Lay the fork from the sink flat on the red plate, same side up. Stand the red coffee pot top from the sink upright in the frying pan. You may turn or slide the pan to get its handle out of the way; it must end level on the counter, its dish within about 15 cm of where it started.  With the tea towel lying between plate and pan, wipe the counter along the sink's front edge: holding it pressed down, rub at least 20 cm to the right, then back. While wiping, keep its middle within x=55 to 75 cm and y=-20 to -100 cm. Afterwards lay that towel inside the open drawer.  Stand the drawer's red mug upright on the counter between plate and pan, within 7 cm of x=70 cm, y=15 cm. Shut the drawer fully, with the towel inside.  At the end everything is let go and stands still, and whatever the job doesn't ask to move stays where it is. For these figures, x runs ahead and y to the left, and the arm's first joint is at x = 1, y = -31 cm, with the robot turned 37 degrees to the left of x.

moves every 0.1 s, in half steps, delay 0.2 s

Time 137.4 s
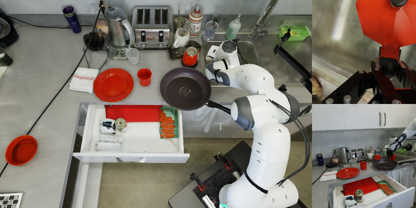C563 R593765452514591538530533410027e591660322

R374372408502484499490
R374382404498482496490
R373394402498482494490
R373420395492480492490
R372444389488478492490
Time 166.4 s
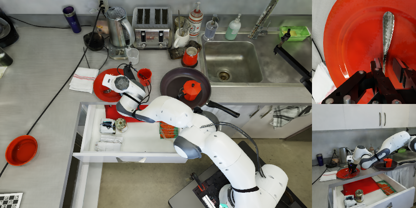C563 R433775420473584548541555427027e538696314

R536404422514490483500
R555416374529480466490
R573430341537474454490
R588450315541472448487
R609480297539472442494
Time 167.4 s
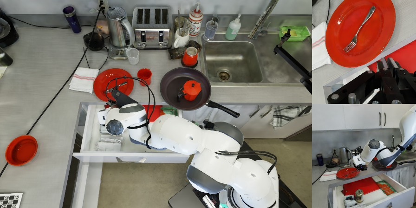C563 R446756371488570570584545469008e542655280

R543514330529486466500
R535514333532484467495
R528514336532484467495
R521518341531484470495
R515522346531484471500
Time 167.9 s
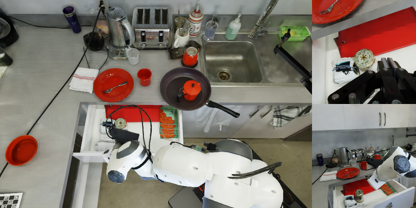C563 R457765334498562578596522485003e545649263

R506542365527486477500
R497566380525488483500
R488606405521494489500
R480636422518498492500
R469654442516500497498
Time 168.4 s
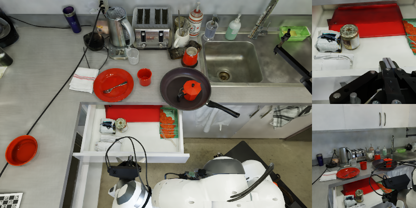C563 R464776304501552585600503498001e541653251

R456662453515500500498e396646460
R451648482513502505498e408642474
R450634504512502508498
R450610536508502509498
R450592556507502510498
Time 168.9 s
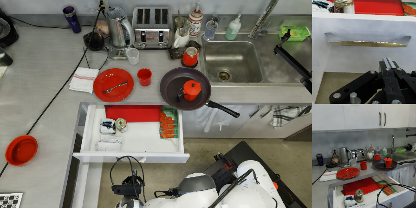C563 R467803294503548588600495500001e529669245

R449582569505500513498
R448576577505500513498
R451556558505498513499
R449538535505496513498
R450520515506496515498
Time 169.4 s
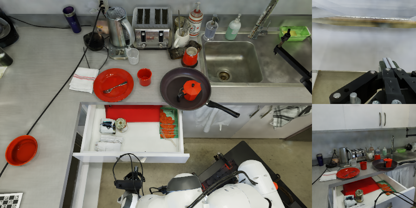C563 R467818305506547588600493497001e522681247

R450510504504494516498
R453506502504494516498
R456506504505494513498
R465506504505496511498
R476506504503498507498
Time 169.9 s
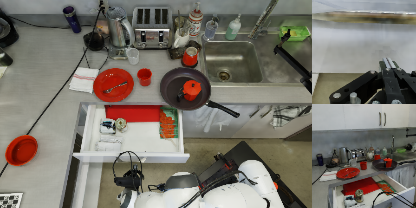C563 R464819306504547588600497498001e520685248

R486506504
R494502502
hold
hold
R503496501
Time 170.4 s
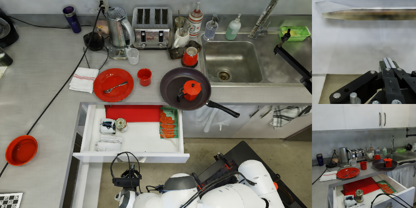C563 R460821307501545589600500499001e520687247

R503496501
R502496499
R504496498
R504496498
R504496498
R504496498
R504496498
R504496498
R504496498
R504498498
R504498498
R504498498
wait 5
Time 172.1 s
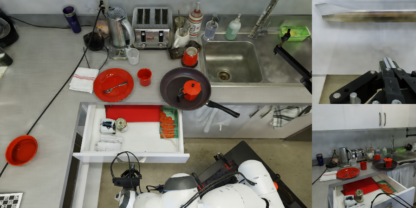C563 R461820307501546589600500499001e520687247

R499502507
R500502515
R499502524
R500500530
R498500536
R498502536
R497502534
R497502534
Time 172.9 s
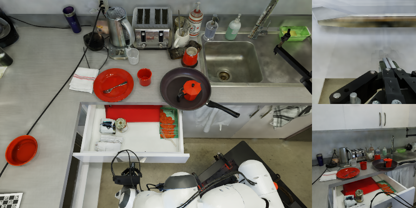C563 R461820310502546589600500498001e520687248

R497502538
R497502545
R498500568
R501498589
R502496621
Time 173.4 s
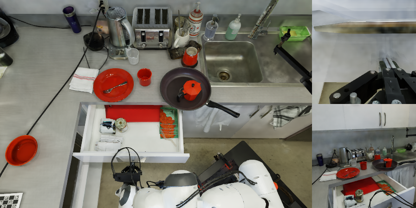C563 R460821313501547588600500499001e519687251

R503496644
R502496669
R503496686506502498499
R502496695507502497499
R502496699509502496499
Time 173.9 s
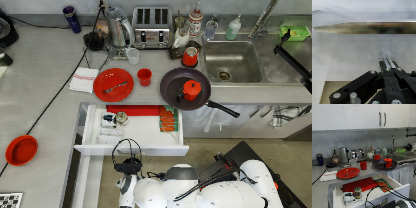C563 R460821328500549587600501500001e519687257

R503496701512502497499
R503498701514502496499
R503498701514502496499
R503498701514502496499
R503498701514502496499
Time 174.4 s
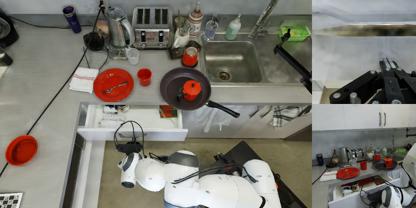C563 R461820354500551586600501499001e519690270

R503498701514500496499
R503498686514500496499
R503498670514500496499
R501500650514500496499
R499502631512500497499
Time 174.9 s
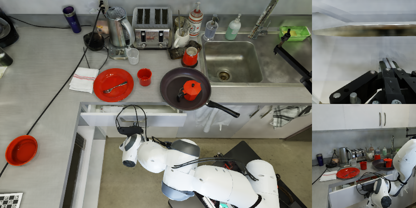C563 R461820380501550587600501498001e520697282

R498502612512498497499
R497504599510498498499
R496504587509498496499
R495504576509498496498
R497504569508500499499
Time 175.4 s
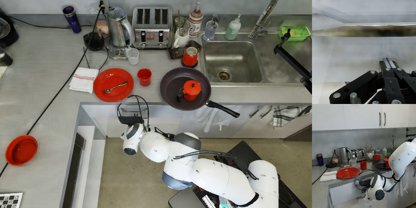C563 R462820394501549587600501498001e521702290

R495504565508500499499
R496504562508500499499
R496504562508500499499
R495504554506500499499
R496504547506500499499
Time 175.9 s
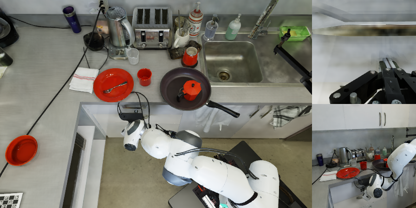C563 R462820400501548588600500498001e522705293

R496504541
R496504536506500498499
R496504536506500498499
R496504536506500498499
R496504536506500499499
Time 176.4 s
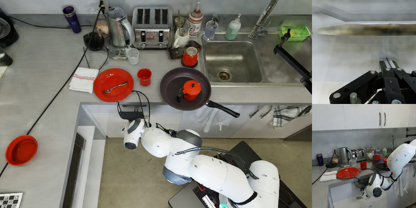C563 R462820401501548588600500499001e523705294

R496504536506500499499
R496504543506500499499
R496504547506500499499
R496504552506500499499
R496504558506500499499
R496504562506500499499
R500500500500500500499
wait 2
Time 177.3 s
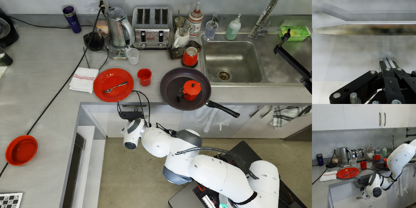C563 R461820401501548588600500499001e523705294

hold
R502496473500500500515
R501494445500500500515
R499488416500500500533
R499482396501502502524
R503472386503502501540
